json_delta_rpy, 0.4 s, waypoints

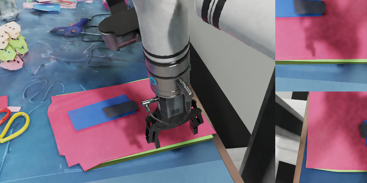R 258 -184 122, -28 7 -96, 94 22 -26, 66. L 212 176 134, -17 -18 -97, -96 -17 20, 65. Camera 323 539 534, -9 -77 -63, -99 12 0

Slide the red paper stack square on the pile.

{"right": {"position": {"x": 34.9, "y": -33.0, "z": 12.4}, "rotation": {"roll": 1.8, "pitch": -2.4, "yaw": -1.1}}, "left": {"position": {"x": -0.2, "y": -0.1, "z": 0.0}, "grip": 1.00}}
